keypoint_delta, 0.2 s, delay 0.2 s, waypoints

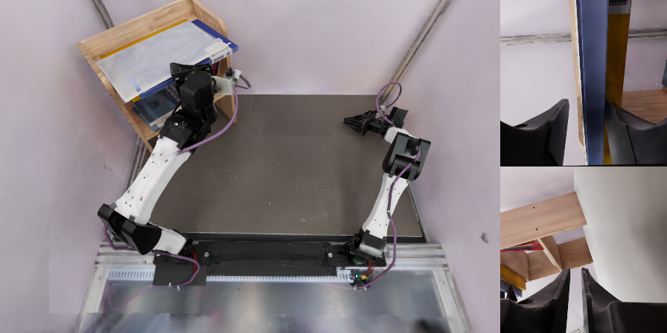R 408 873 707, -75 22 62, 5 96 -28, 11. L -206 468 555, -31 6 95, 4 100 -5, 34. Camera 938, -2 88 48, 100 2 0

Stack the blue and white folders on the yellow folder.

R499499499500496503501504500 L501501500497544493494477504
